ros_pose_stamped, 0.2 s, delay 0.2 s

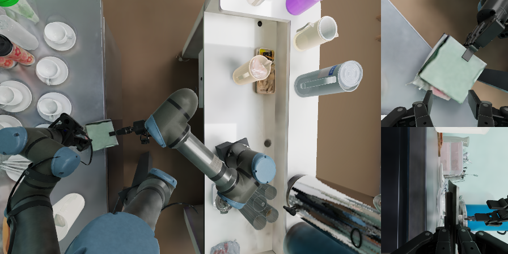R 343 300 48, 13 99 0, 0 0 100, 10. L 372 391 139, -15 -21 -97, -85 -47 24, 59. Camera 353 87 972, -13 -20 -97, -33 -92 23
right_pose: {position: {x: 0.3427, y: 0.2999, z: 0.0479}, orientation: {x: 0.047, y: 0.706, z: 0.705, w: 0.044}}
right_gripper: {position: 0.0096}
left_pose: {position: {x: 0.3717, y: 0.3907, z: 0.1394}, orientation: {x: 0.857, y: -0.499, z: -0.015, w: 0.129}}
left_gripper: {position: 0.0587}

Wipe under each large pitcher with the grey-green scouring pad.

right_pose: {position: {x: 0.3317, y: 0.2464, z: 0.1277}, orientation: {x: 0.066, y: 0.678, z: 0.729, w: 0.075}}
right_gripper: {position: 0.0005}
left_pose: {position: {x: 0.3734, y: 0.3801, z: 0.2102}, orientation: {x: 0.868, y: -0.362, z: -0.051, w: 0.337}}
left_gripper: {position: 0.0507}
